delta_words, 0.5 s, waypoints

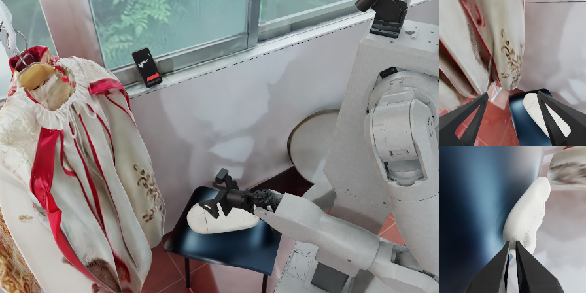R 186 1261 966, -83 52 19, -50 -86 12, 10. L -35 867 757, -81 35 47, 49 -1 87, 89. Camera 1301, 0 66 76, 100 0 0

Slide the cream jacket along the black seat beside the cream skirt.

R left 33 down 1 away 7 tipaway 0 close 10 L right 2 down 2
